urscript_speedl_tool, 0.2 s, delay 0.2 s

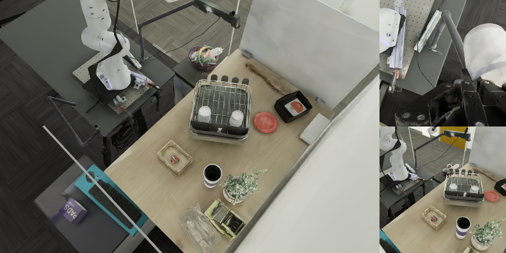R -79 1088 1337, -52 86 3, 37 19 91, 7. Camera 1687, 0 90 45, 100 -1 0

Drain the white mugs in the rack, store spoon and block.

speedl(in_tool([-0.183, -0.212, 0.046, -0.18, 0.31, 0.57]), a=5)
rq_move(255)
